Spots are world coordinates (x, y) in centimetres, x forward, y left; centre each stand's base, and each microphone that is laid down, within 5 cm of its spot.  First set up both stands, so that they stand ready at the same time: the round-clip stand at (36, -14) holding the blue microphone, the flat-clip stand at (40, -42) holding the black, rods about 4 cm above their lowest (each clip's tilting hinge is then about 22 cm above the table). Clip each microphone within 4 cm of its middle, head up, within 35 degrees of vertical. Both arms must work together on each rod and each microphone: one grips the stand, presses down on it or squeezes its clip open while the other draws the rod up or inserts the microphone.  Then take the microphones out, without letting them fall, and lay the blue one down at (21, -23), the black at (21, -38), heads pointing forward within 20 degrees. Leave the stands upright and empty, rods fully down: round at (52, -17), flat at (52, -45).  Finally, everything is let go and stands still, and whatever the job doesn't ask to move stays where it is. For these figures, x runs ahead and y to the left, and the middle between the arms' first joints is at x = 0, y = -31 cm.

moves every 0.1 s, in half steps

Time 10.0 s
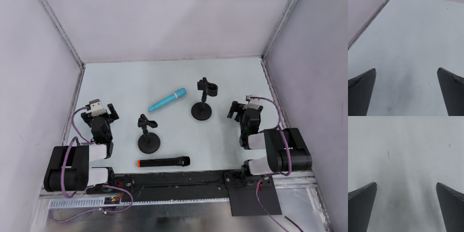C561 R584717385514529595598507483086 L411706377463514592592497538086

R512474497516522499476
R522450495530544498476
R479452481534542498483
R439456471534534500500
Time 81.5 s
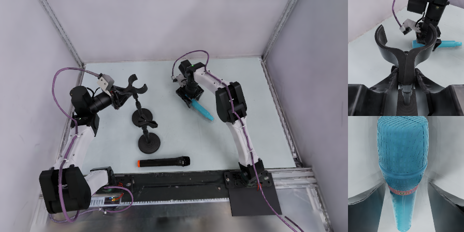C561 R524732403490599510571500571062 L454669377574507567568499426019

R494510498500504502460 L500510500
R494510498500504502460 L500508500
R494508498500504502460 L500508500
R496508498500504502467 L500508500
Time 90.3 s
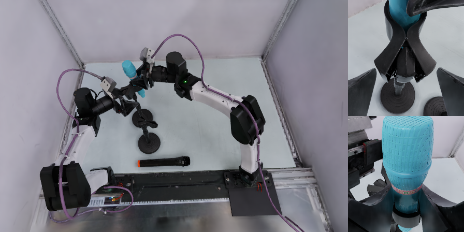C561 R456655383401500512512490599034 L455677376574515565567487427085

L495440516532498504500
L497450514526498503500
L497462514520498503500
L497472512514498503500
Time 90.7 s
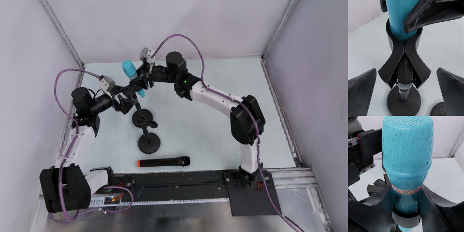C561 R456655383401500512512490599034 L454672377574509567567495426085

L498480508510498503500
L498490504
hold
hold
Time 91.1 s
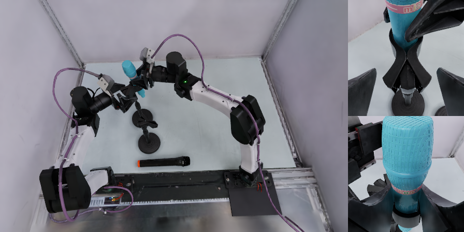C561 R456655383401500512512490599034 L454670378574507567567498426085

hold
R500498500500500500537 L501510474496512500500
R500498500500500500537 L501518448492522500500
R500498500500500500535 L471514438494516500500
L441514439496504500500
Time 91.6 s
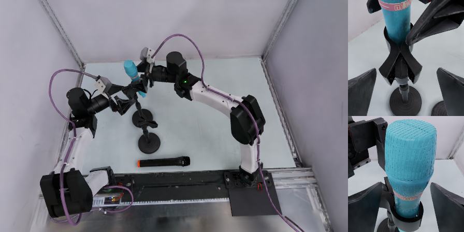C561 R456654383401499512512489599070 L452668373576506565565500424085

R500500498500498500500 L436516453496496500500
R500498494 L452522463494496498500
R517496491500494502500 L481536475488502495500
R533496486502494502500 L495542482486504495500
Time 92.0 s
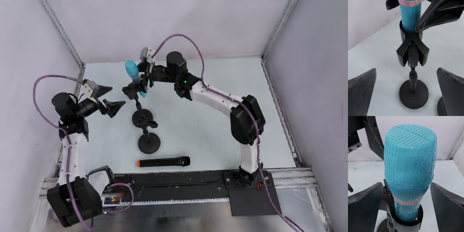C561 R456654383401499512512489599070 L443664370573504569569504427085

R563504485500496500500 L503544486484504495500
R589512487496500498500 L503544488484504495500
R588508495 L501542488486504495500
R572506500496504498500 L501540490486502495500
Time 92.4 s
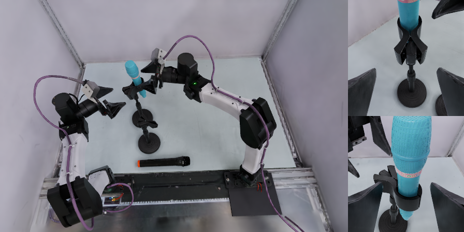C561 R467653382401497512513488599070 L444666369573505568568502426085

R540510496 L500536492488502495500
R520522493494498496500 L500522496492502498500
R510528495494498494500 L500510498
R510528497492498494500 L498504500
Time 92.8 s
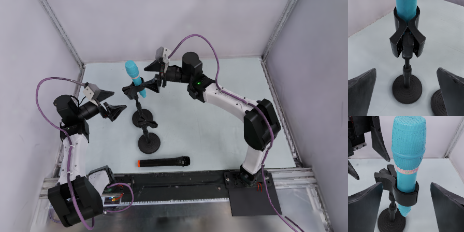C561 R469651381401496513513488598070 L444670368574507567567498426085

R510528497492498494500
R510528497492498494500
R510526499494500494500
R508518498494500496500
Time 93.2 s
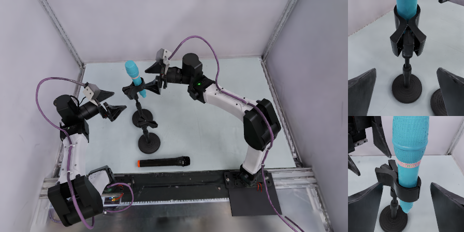C561 R470654381401498512512489599070 L444670368574507567567498426085

R506506498
R504500498
hold
hold
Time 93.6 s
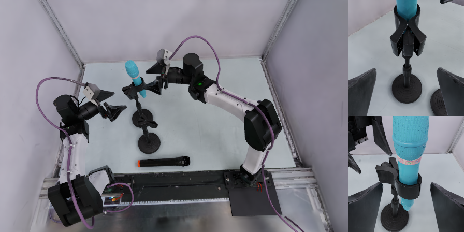C561 R471654381401499512512490599070 L444670368574507567567498426085

hold
hold
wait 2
R513500485508488502492
R526500467514476507492
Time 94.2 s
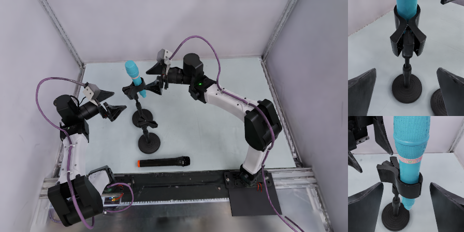C561 R471655380400500510510491599065 L444670368574507567567498426085

R554522461516470505494
R574534460518470505500
R580556456520468505500
R575570454520468505500
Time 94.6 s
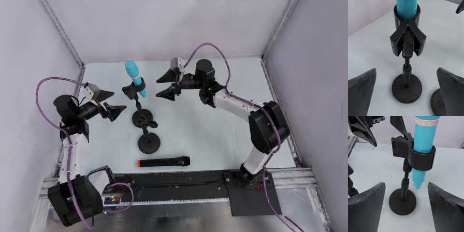C561 R484664376400500499499491600062 L444670368574507567567498426085

R553594447518464503500
R535610444514462503500
R511626441510460501500
R493648444506460500500
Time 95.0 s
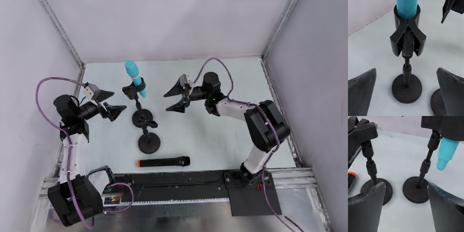C561 R490677368401500484484489598062 L444670368574507567567498426085

R475666443500462496500
R465668434498462496500
R462660424496462496500
R468656422494464496500
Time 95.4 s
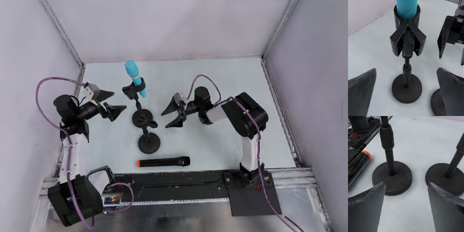C561 R487706358406503466466498594062 L444670368574507567567498426085

R485628439494474494500
R498600456494484496500
R503556474500490498500
R501532484504492502500
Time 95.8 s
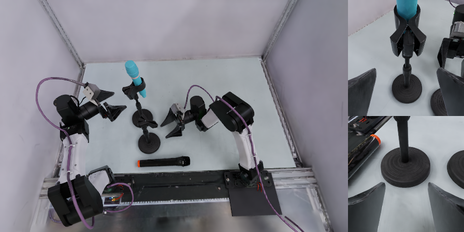C561 R486718353409504459459504591062 L444670368574507567567498426085

R499524486502494500500
R499524488
R499524488
R499524488
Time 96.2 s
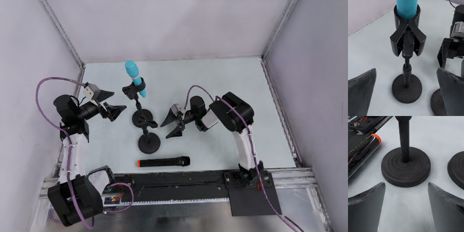C561 R486718352409504458458502591062 L444670368574507567567498426085

R499522488
R499518490
R498508494
hold
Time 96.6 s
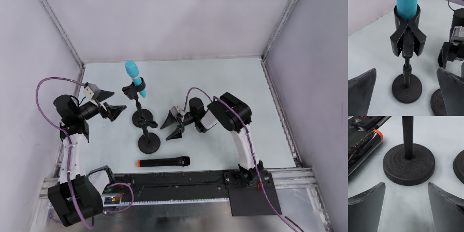C561 R486721351410504457457503590062 L444670368574507567567498426085

hold
hold
R482500501500506500500
R464500504498512498500
R438502493498512498500
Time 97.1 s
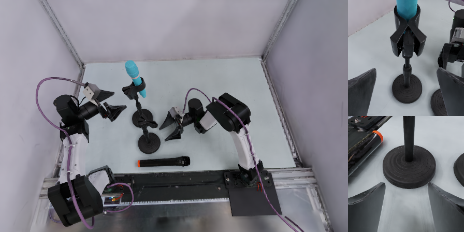C561 R485721350410504457457501590062 L444670368574507567567498426085

R421502484496512496500
R411496479498508500500
R409486479500504502500
R426482492502504504500
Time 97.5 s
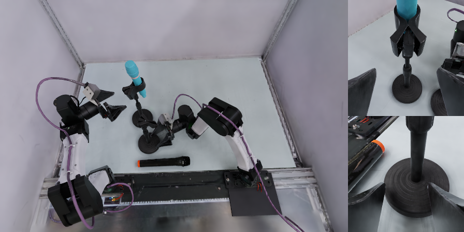C561 R473723341411506454455503589062 L444670368574507567567498426085

R444480501502504504500
R463484512500508502500
R475486519500508502500
R483488523498508502500
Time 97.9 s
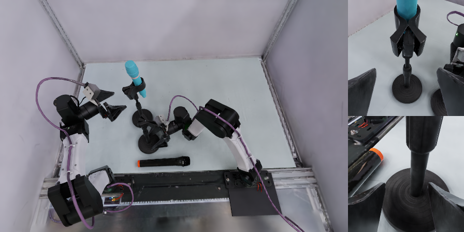C561 R469723340411505454454502589062 L444670368574507567567498426085

R485488521498508502500
R483488519500506502460
R483484519500506502460
R485484517502506502460
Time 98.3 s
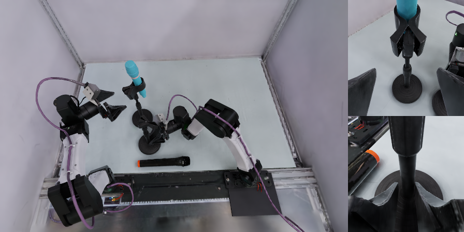C561 R467722341411505456456502590021 L444670368574507567567498426085

R493492510500504500476
R500504504496502496481
R502508500494502494484
R502492502494502494484
R500478506494504494484
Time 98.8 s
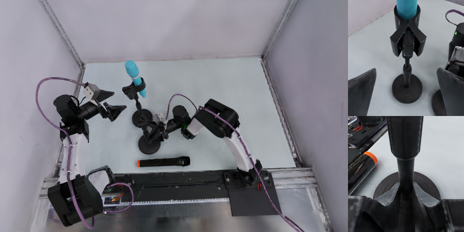C561 R467721342410504456456501590017 L444670368574507567567498426085

R495432522502514502490
R490386536509524513490
R509366551511542517490
R531350558517556523490
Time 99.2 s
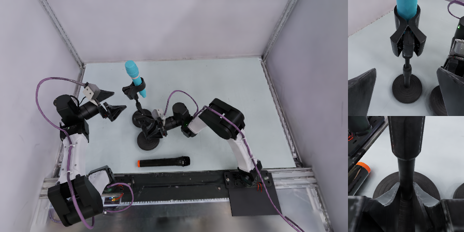C561 R466714346406506467467503594017 L444670368574507567567498426085

R563368561515568521490
R582390574513578519490
R591408589513584519490
R591412597513588521490
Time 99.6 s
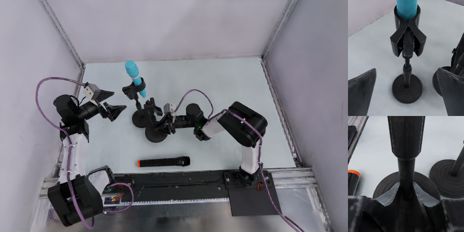C561 R478706354400508502502503600017 L444670368574507567567498426085

R587408603517588523490
R587402607519588525490
R584400611523588527490
R586402615523590527490
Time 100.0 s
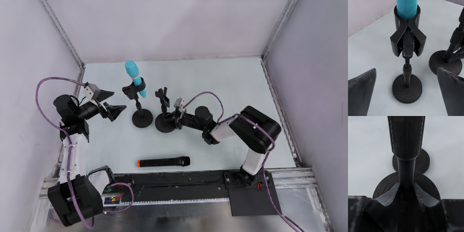C561 R489704366409509540541502591017 L444670368574507567567498426085

R584410617521590525490
R584414619521590525490
R582420616521590525490
R578426616519590525490
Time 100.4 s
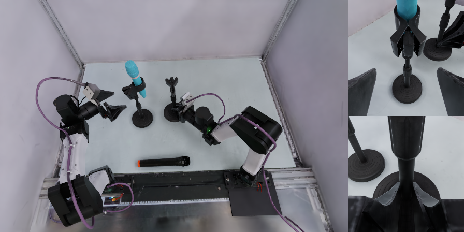C561 R500705381433509574574499567017 L444670368574507567567498426085

R570434620519588523490
R564440622519588523490
R564446616517588521490
R566454610515588519490
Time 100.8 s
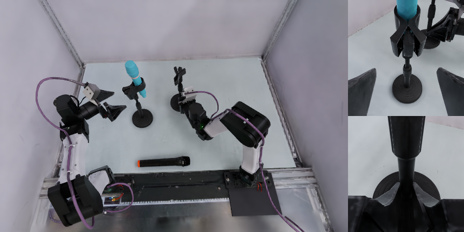C561 R508707398467508594594497533017 L444670368574507567567498426085

R567460602513588517490
R567468596511586515490
R558462587513578517490
R550456585517570519490
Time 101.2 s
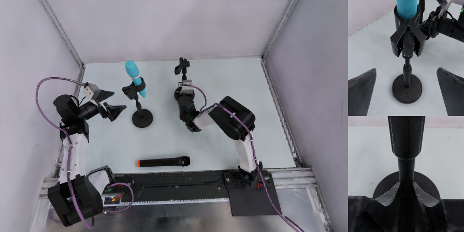C561 R513709411503506600600497497017 L444670368574507567567498426085

R538462572519554519490
R529472560519540519490
R524504533511526511490
R519526517506516504490
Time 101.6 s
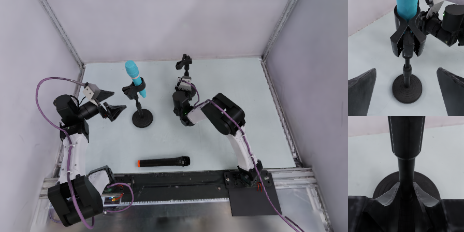C561 R517713419521505598598497479017 L444670368574507567567498426085

R516526509506510504490
R510514509508506506490
R507502510510506509490
R508502508510504507490
